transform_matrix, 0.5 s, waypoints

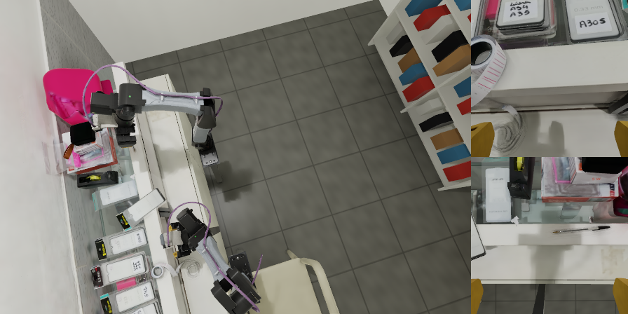R 272 -355 502, 46 -1 -89, 0 -100 1, 93. L 235 77 272, 76 4 -65, -2 -100 -8, 83. Camera -32 80 1418, -7 -23 -97, -96 29 0
right matrix: 0.887 0.001 0.462 0.272 0.005 -1.000 -0.008 -0.355 0.462 0.010 -0.887 0.502; gripper: 0.093
left matrix: 0.651 -0.016 0.759 0.235 -0.072 -0.997 0.041 0.077 0.756 -0.082 -0.650 0.272; gripper: 0.083

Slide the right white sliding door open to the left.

left matrix: 0.492 0.019 0.870 0.241 -0.017 -0.999 0.031 -0.018 0.870 -0.030 -0.491 0.210; gripper: 0.077
